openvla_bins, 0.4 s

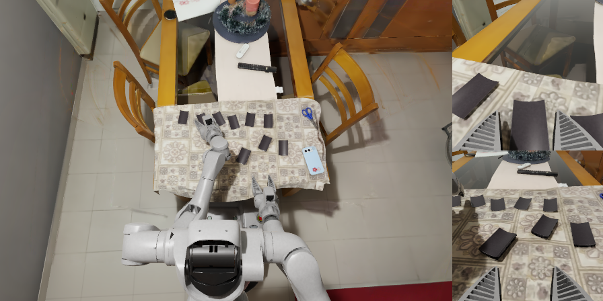R 166 133 1250, -5 -60 80, 100 -6 2, 64. L -125 -166 1425, -32 -49 81, 92 -36 15, 65. Camera 1333, -1 -31 -95

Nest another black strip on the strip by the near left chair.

128 128 128 128 128 128 139 126 128 140 128 128 128 79
